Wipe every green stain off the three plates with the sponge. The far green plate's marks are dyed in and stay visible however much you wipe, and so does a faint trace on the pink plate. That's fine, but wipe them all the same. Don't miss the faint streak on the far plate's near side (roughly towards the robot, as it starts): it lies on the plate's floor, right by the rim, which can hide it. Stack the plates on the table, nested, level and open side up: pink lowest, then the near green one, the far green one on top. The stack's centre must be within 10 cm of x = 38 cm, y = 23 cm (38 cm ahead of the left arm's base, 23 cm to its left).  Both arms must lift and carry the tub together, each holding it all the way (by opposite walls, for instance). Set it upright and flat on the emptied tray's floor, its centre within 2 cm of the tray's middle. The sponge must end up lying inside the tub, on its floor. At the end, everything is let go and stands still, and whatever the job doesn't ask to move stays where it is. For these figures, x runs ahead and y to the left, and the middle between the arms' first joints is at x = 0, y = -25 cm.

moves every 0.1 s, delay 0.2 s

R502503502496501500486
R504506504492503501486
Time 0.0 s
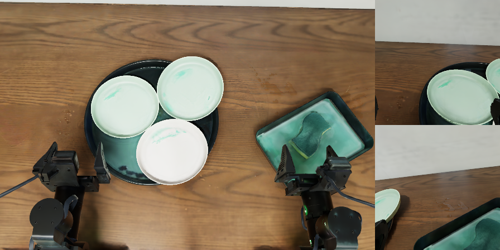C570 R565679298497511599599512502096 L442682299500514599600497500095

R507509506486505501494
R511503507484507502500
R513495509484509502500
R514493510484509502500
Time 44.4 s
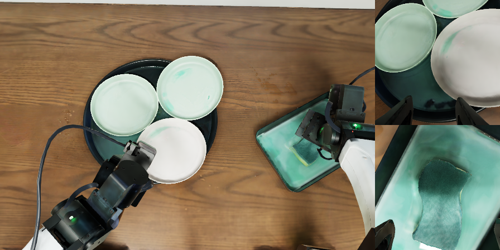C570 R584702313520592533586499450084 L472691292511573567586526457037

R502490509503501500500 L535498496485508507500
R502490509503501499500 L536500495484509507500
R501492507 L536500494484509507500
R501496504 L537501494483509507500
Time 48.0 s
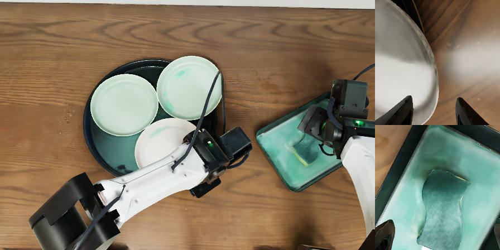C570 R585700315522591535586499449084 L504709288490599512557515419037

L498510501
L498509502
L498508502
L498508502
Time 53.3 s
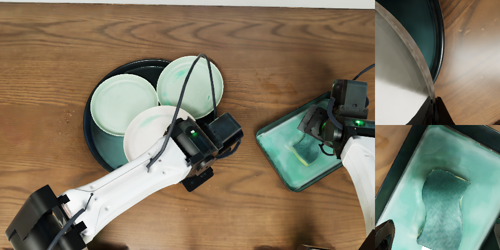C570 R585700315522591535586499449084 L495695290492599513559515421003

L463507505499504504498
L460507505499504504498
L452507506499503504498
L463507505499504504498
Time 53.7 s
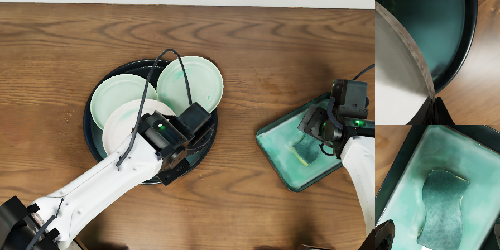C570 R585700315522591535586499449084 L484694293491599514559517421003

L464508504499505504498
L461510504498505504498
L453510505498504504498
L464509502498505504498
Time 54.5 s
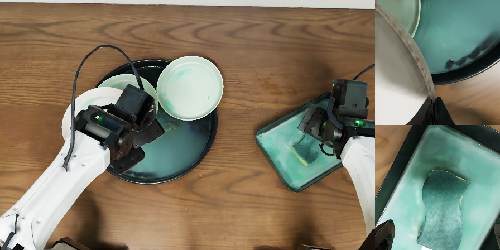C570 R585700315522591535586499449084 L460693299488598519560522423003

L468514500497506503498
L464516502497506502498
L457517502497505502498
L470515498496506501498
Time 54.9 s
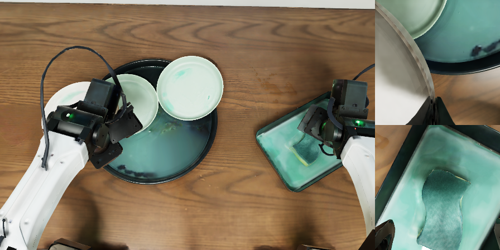C570 R585700315522591535586499449084 L450693302487597521559525423003

L473516497496507501498
L469517500497506501498
L462519501497505500498
L473519498495506500498
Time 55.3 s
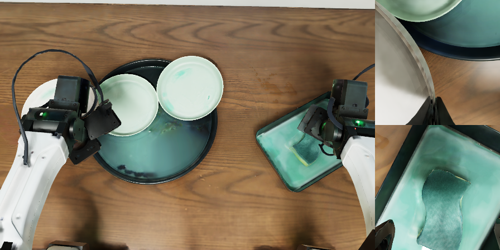C570 R585700315522591535586499449084 L437695305484596522558528424003

L475523497494506499498
L472527499494506498498
L464529500495505498498
L476527497494506498498
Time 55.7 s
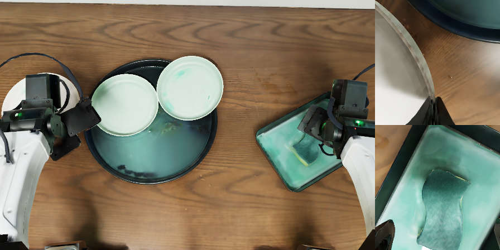C570 R585700315522591535586499449084 L425695308481595525558531425003

L478526497494506497498
L474527500495506497498
L466527502496505497498
L476522502497505497498
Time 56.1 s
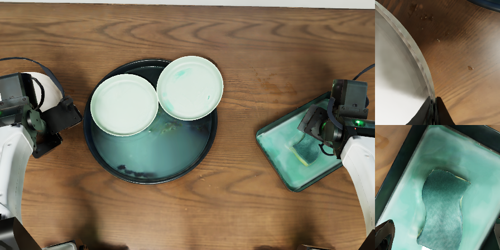C570 R585700315522591535586499449084 L414699310480595525557532424003

L478523505498506497498
L475524509500506498498
L472527508500505498498
L483530504499504497498
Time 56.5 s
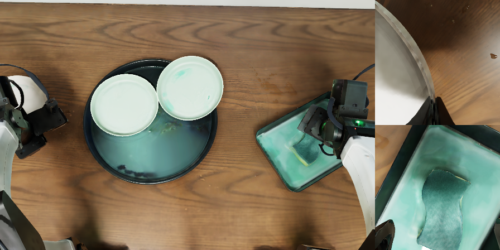C570 R585700315522591535586499449084 L404705311479595523556531424003

L494530503499504496498
L502531500498504496498
L505532495497503495498
L507532491496503495498
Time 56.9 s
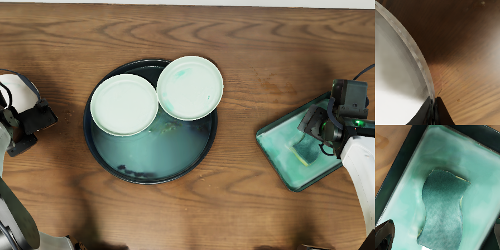C570 R585700315522591535586499449084 L396710315477594526555535424003

L507532489496503494498
L507530489496502494498
L507529489496502494498
L507529489496502495498
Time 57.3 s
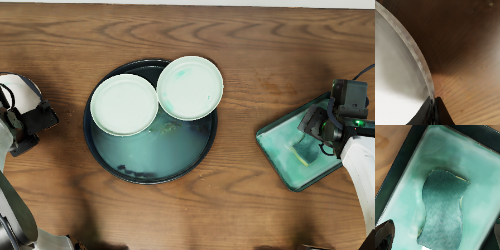C570 R585700315522591535586499449084 L396714315478594527554535423003

L507529489496502495498
L507526488495502495498
L507523488495502494498
L507520489496502495498
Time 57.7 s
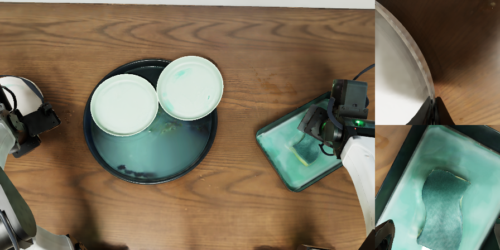C570 R585700315522591535586499449084 L396717315478594527554535423003

L507519489496502495498
L507519489496502495498
L507519490496502495498
L506516491497502496498
L504509495499501497498
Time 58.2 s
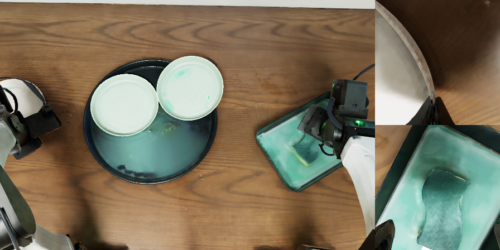C570 R585700315522591535586499449084 L397719314479594525554533423003

L502504498
L502503499
L502502499
L502502499
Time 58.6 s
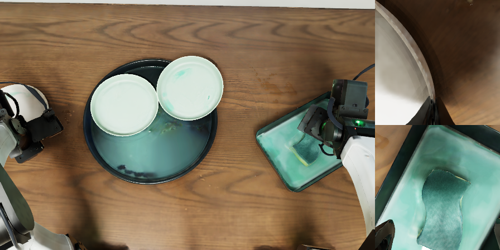C570 R585700315522591535586499449084 L397722313482595525554531422003

L502502499
L502502499
L502502499
L501502499
L501502499
L501502499
L501502499
L501502499
L501502498499500500523
L501502498499500500523
L500499500500500500515
L498495503
L498495503
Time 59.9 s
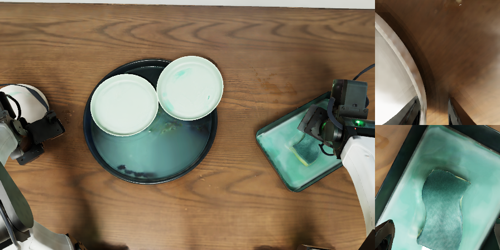C570 R585700315522591535586499449084 L398723312483596523555529421024

L498495503
L498495503
L498495503
L499490502503500502500
L499485502505500503500
L500477501505500503500
L501474498505500503500
L502469497502500502500
L502464497500500500500
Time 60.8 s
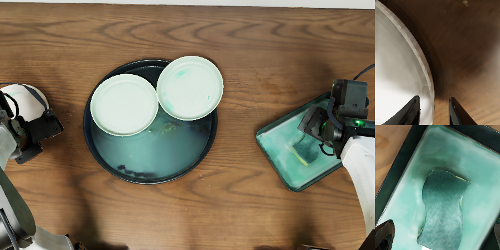C570 R585700315522591535586499449084 L398719312482595526554532422025

L513462503
L522458514506500503500
L533466515506499504500
L535474513505497504500
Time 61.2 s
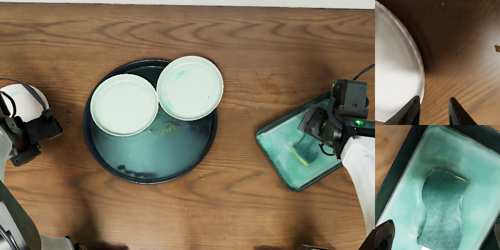C570 R585700315522591535586499449084 L404710308485596522553527419025

L532481510504494503500
L532483509504493503500
L532484508505493503500
L532485508505493503500
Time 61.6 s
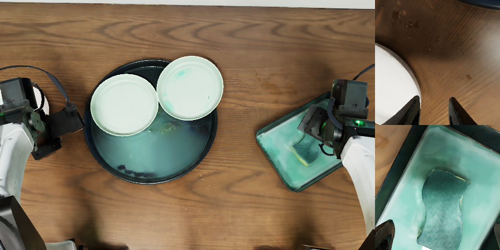C570 R585700315522591535586499449084 L417706310485596523550527418025

L532486508505493503500
L534488508505493503500
L533487510505493503500
L533487511506492502500
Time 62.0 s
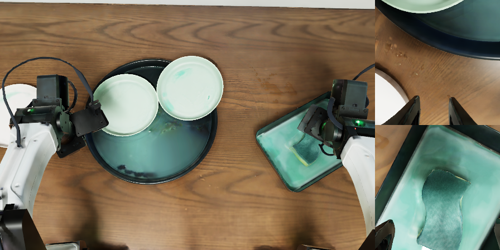C570 R585700315522591535586499449084 L431704311485596523550527418025

L534489512506492502500
L534493511505492502500
L535496511504493502500
L536498511504493502500
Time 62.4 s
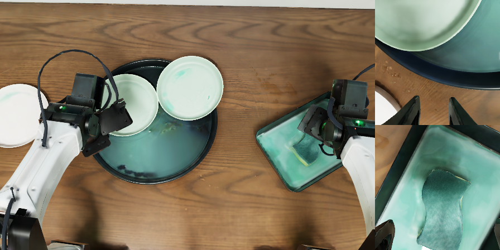C570 R585700315522591535586499449084 L445703312485596524550529418025

L535498512504493502500
L535499512505493501500
L532499512505493501500
L529499511505493501500
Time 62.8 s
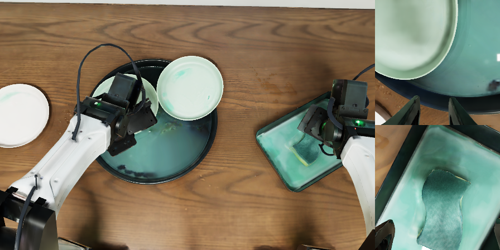C570 R585700315522591535586499449084 L458704312484596524550529418025

L522498511504493502500
L514502511504494502500
L509505512505495502500
L507506513505496501500
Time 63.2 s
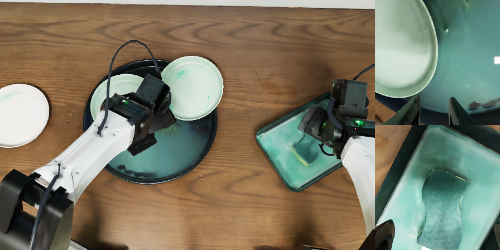C570 R585700315522591535586499449084 L468705313484596523551529419025

L506506513505497501500
L505505511504497502500
L505505510504497502500
L506505510504497502500
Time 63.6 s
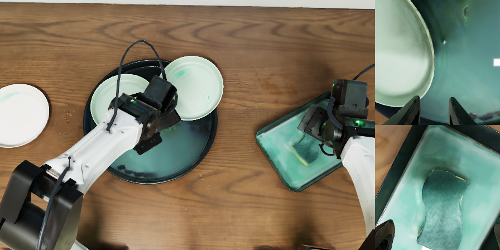C570 R585700315522591535586499449084 L471708314483596524553529420025

L505504511504498501500
L504502511504498501500
L503500511504498501500
L502499510504498501500
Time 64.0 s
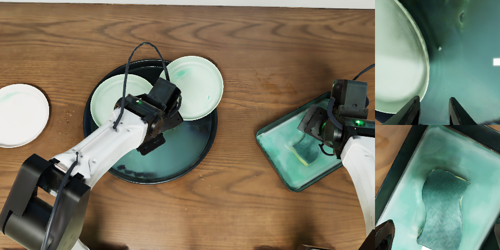C570 R585700315522591535586499449084 L472711315483596523553529420025

L502498510505498501500
L502497510505498501500
L502497509504498501500
L502497508504498501500
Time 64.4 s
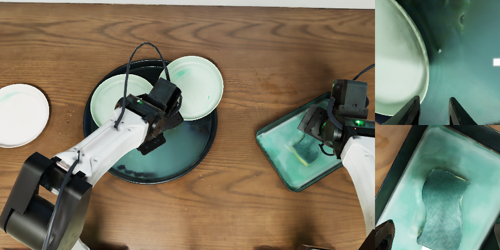C570 R585700315522591535586499449084 L472711315483596524553529420025

L502497508504498501500
L501497506503499501500
L500498504
L500499502
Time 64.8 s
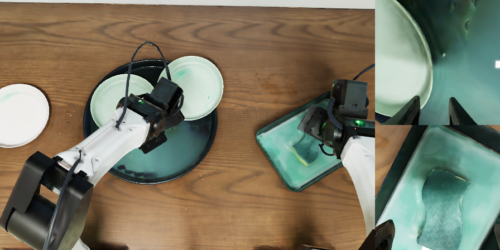C570 R585700315522591535586499449084 L473711317482595526554532422025

hold
hold
hold
L500508503499500499511
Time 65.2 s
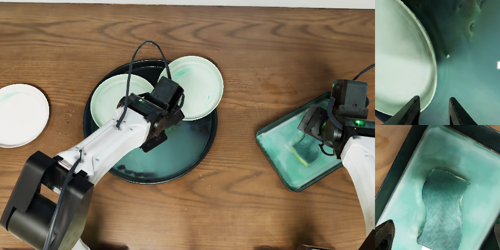C570 R585700315522591535586499449084 L472710317481594527554533422025

L499515506499500499511
L497519505498500499505
L496518502497500500500
L494516500496500500500
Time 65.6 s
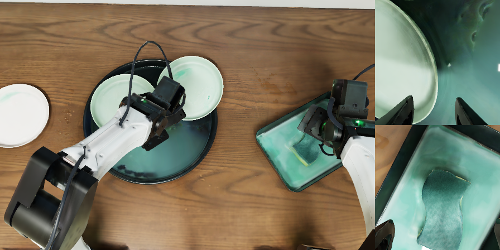C570 R585700315522591535586499449084 L474713319482594528554534423035

L493515499496501500500
L494513499497501499500
L494512498497501499500
L494514496496501500500
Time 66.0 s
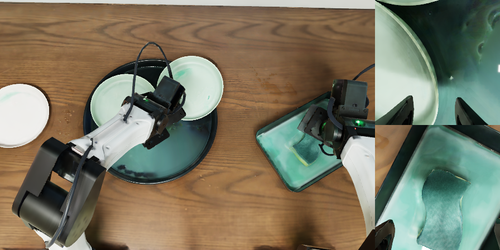C570 R585700315522591535586499449084 L473716322482594528555534423035

L493515495495501500500
L493513493495501500500
L494509493495501500500
L495507493496501500500
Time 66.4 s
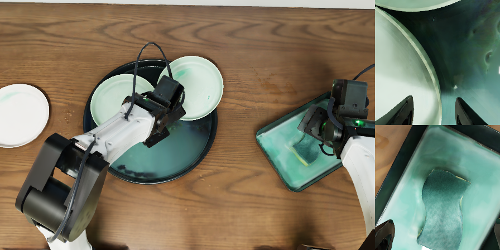C570 R585700315522591535586499449084 L473719323482594529555534424035

L495507493496501500500
L495506493496501499500
L495506493496501499500
L495506493497501500500
L496505493497501500500
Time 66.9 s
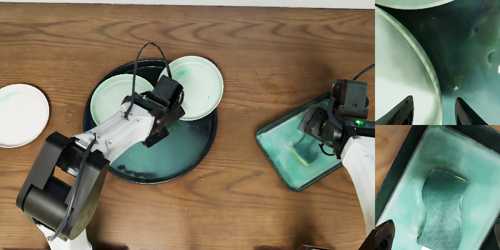C570 R585700315522591535586499449084 L473719323482594528555533423035

L498504494
L499502497
L499501498
hold
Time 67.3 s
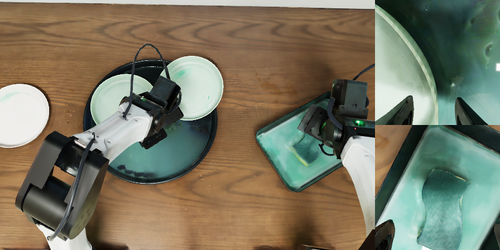C570 R585700315522591535586499449084 L472720322483595526554531422035

hold
hold
hold
L500499500500500500465
L500499500500500500465
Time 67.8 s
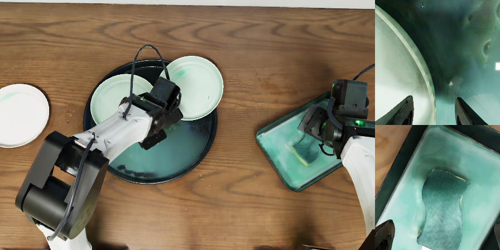C570 R585700315522591535586499449084 L472721321482595525554530422035

L500499500500500500488
hold
hold
hold
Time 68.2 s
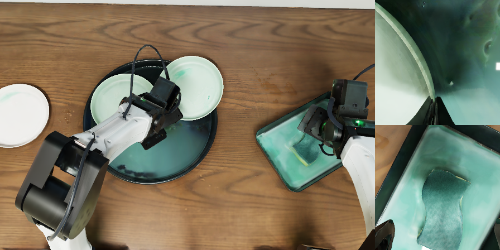C570 R585700315522591535586499449084 L472721321482595525554531422003

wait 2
L501496499501500499498
L501492498503500499498
L501486498503500499498
L502480498504500498498
L503470500504500499498
L503463502504500499498
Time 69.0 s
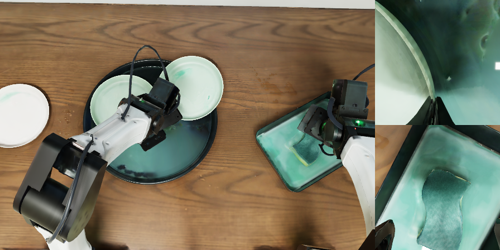C570 R585700315522591535586499449084 L471720320483595524554530422003

L505456507503500500498
L508449514505500499498
L510457517507500498498
L509470516508500497498
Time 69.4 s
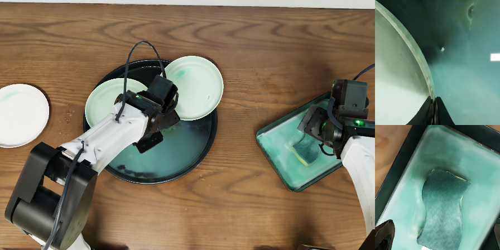C570 R585700315522591535586499449084 L470711316480596518554526420002

L507481512507500498498
L505484510506500499498
L505484509506500499498
L505484510506500499498
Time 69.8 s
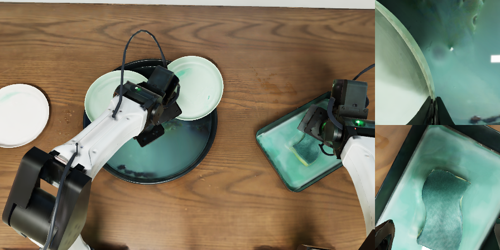C570 R585700315522591535586499449084 L471708318482596520554527420002

L504486509506500499498
L503490506505500499498
L501495503
L500498503
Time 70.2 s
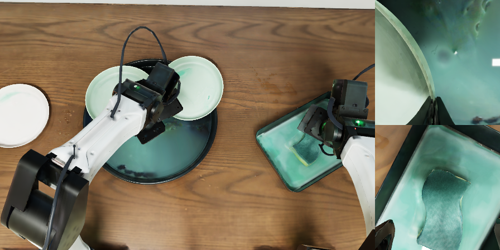C570 R585700315522591535586499449084 L472704320483596523554529421002

L500500502
L500500502
hold
hold
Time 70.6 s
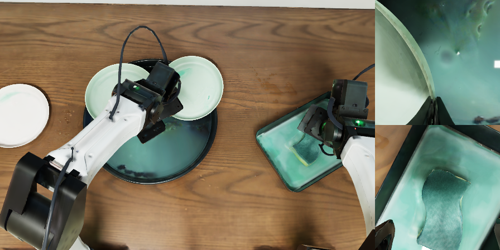C570 R585700315522591535586499449084 L472704320483595525554530422002

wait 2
L486499498
L473497496
L460497493
L452500489496501502498
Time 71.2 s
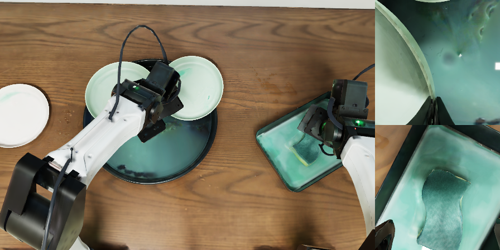C570 R585700315522591535586499449084 L471703321484595527555531423002

L453504487495503502498
L469507487494504501498
L470508487494505501498
L467508487495505500498
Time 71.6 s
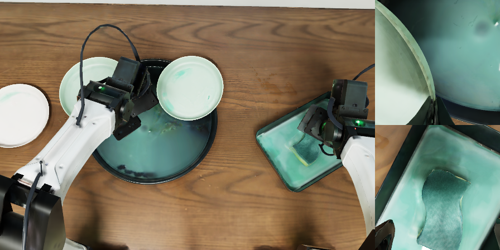C570 R585700315522591535586499449084 L457699321481594529558534426002

L458508486495504500498
L470508487495504500498
L472510487495505500498
L469513487494506499498
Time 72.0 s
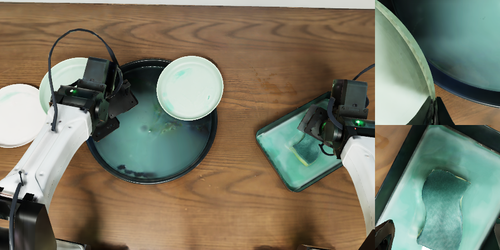C570 R585700315522591535586499449084 L445698320480594529558535426002

L460513485494505499498
L473511487495505499498
L475513487495506498498
L472515488495506498498
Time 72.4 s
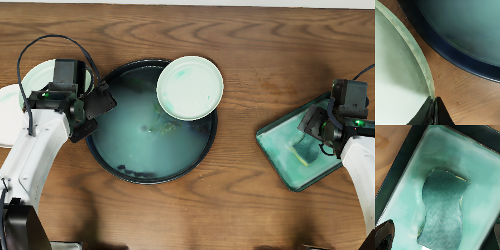C570 R585700315522591535586499449084 L431698318478594528557535426002

L463517486495505498498
L477516487495505498498
L478517487495506497498
L474519488495506497498
